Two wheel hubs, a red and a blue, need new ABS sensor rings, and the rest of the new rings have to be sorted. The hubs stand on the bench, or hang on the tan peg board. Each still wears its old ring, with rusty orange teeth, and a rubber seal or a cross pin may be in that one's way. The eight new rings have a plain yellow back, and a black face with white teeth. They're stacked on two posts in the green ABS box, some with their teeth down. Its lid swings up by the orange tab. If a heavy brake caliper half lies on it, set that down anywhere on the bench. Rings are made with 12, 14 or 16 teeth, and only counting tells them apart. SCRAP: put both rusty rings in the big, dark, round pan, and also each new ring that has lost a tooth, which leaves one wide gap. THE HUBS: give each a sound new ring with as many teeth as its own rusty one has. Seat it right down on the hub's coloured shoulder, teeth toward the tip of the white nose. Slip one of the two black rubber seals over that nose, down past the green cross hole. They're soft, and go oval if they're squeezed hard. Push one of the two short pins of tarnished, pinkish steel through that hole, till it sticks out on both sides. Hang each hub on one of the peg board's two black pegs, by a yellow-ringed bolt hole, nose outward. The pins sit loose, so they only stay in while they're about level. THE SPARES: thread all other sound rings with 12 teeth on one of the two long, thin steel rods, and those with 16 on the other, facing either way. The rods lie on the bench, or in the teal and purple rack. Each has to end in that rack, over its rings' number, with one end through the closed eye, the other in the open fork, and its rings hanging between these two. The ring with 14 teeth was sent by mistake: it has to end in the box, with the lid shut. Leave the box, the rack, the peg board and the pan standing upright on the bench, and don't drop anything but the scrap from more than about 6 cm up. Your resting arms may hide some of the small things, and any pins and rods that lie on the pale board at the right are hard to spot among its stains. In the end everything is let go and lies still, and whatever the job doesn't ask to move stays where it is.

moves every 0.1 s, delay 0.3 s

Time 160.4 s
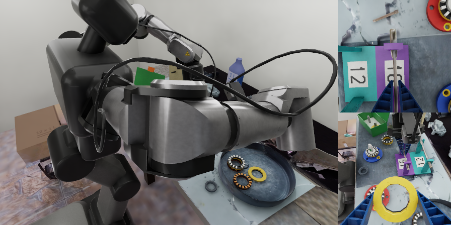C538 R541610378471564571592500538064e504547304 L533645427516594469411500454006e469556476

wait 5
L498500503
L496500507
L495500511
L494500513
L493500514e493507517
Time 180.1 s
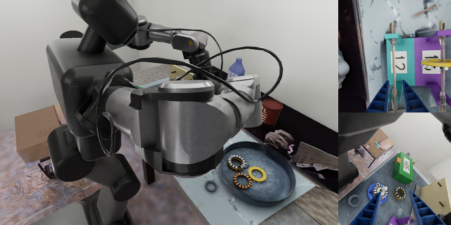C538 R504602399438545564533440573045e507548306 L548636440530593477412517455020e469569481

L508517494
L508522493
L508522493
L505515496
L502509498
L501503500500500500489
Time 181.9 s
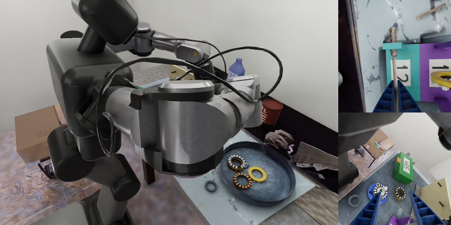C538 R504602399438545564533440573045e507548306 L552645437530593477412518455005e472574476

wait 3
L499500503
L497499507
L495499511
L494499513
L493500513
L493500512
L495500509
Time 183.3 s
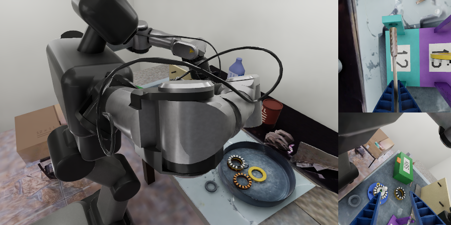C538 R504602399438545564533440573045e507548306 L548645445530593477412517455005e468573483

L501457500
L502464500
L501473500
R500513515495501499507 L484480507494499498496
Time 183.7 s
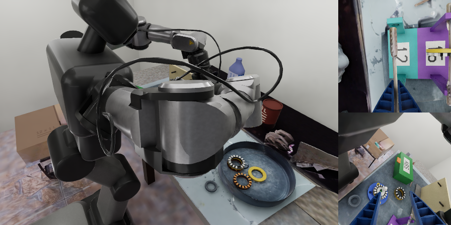C538 R504602399438545564533440573045e508549306 L547636446529593478412517455005e467569485

R500526529489502499507 L470481513489498495496
R497525532491501499507 L467485518489498495496
R497521530493501499500 L470487514490498495496
R498520528492501500505 L471487512490498495496
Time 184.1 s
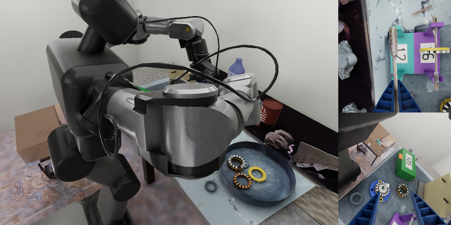C538 R505607403440550562534446577049e510552307 L543625448532591473413517453005e462564490

R498520528492501499500 L471487513490498496496
R498531540488502499508 L460482519486497494496
R497541551484503499507 L448479524483497491496
R495542556484503499510 L442487529482496491496e408514523
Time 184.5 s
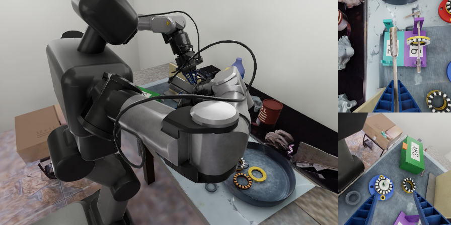C538 R505617414442559556536457583056e521565315 L530620454539583461416515448005e443565506

R496543555483503499508 L441494528481496492496e408511509
R496534543486502499507 L453502524485496494496
R497525533490501499500 L465507519489495496496
R499523528491501499505 L469507515490497497496
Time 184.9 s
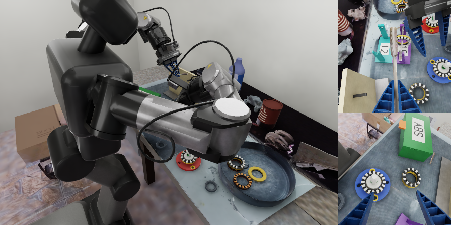C538 R505634434446572544542478588068e533577337 L509612463550565443419512442005e413568516

R498524527490502499500 L470507515490497497496
R498517521493502499500 L470508515489497497496
R499512515495501500500 L470509515490497497496
R500511512495501500500 L470510516490497497496
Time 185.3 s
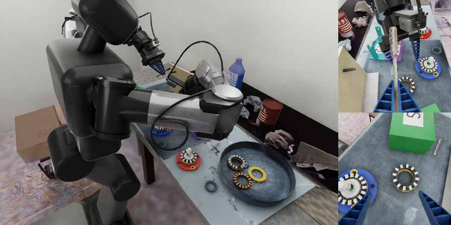C538 R504646447448579533544492589075e535582358 L494614470557551435422508438005e391566514

R499511513496501500500 L469509516490497497496e487491493
R499506508 L471509515490497497496
R499502502 L472508514490497497496
L484505508494498499496
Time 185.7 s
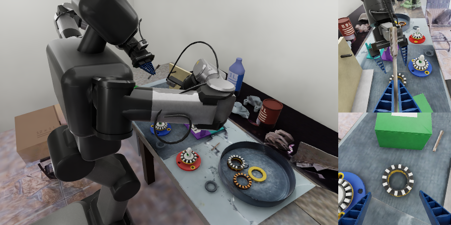C538 R504651453449581528546499589076e534584369 L482616476562537431424504435005e382561510

L495503503
hold
hold
R491505505
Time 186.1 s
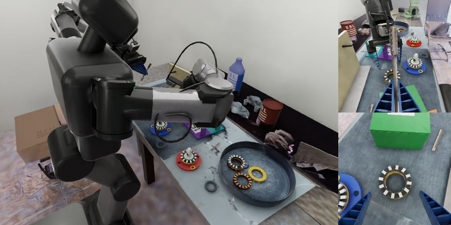C538 R504652455449582527546500589076e534584372 L473619481565528429427500432005e380560509

R483510510
R482515509
R488517505
R493514502
R498508501
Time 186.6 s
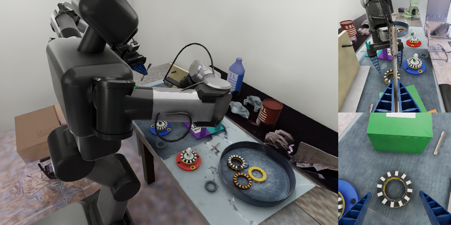C538 R500655457449582527546499589076e533585374 L473619481565528429427499432005e380560509

R500504500499500500477
R500502500500500500477
R499501500500500500487
R500500500500500500490
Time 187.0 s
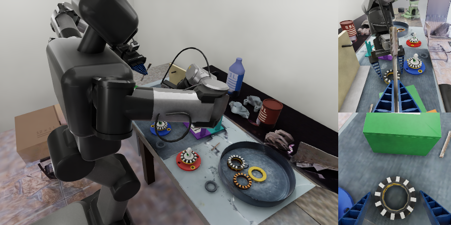C538 R498659458449582527546500589071e532587375 L473619481565528429426499432005e380560509

R500500500500500500490
R500500500500500500490
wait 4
R499481501502500501490
R498462502503499502490
R496440507515498507490
R492429510526496512490
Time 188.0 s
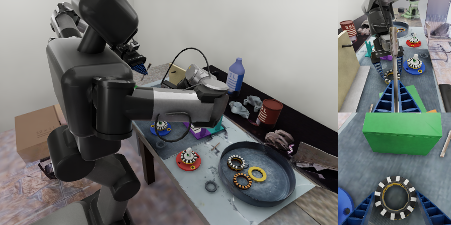C538 R497659458449582527546500589063e532587374 L473619481565527429426499432005e380560509

R492428508529496514490
R492429508528497515490
R492429508528497515490
R492429508528497515490
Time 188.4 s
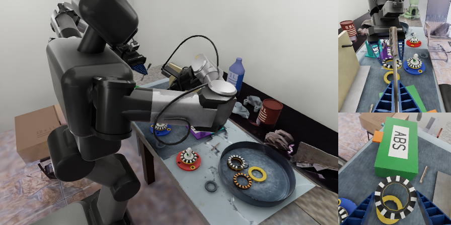C538 R494634461438566543542483589063e534585366 L473619481565527429426499432005e380560509

R487440512526497513490
R480451517523497512490
R476476518515497509490
R478496518507499505490
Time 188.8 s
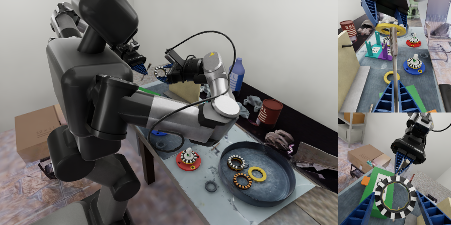C538 R490605464425530559544456579063e534591359 L473619481565527429426499432005e380560509

R482514516502500502490
R485524513
R484535516
R482540519
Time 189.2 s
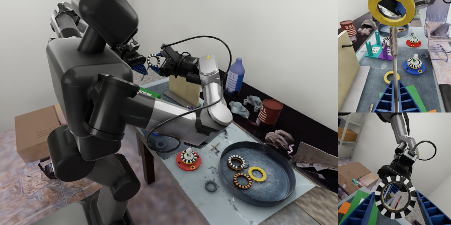C538 R482597472421511560547447571063e531600364 L473619481565527429426499432005e380560509

R486533513
R492523507
R497514504
R498509502
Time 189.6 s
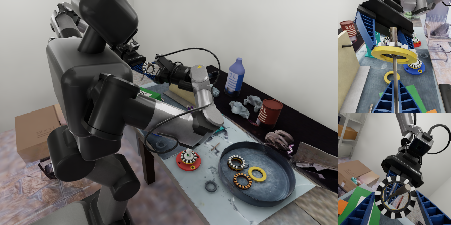C538 R475611478421511560546447571063e527606369 L473619481565527429426499432005e380560509

R499504500501500500514
R500501500501500500513
R500500500500500500509
hold
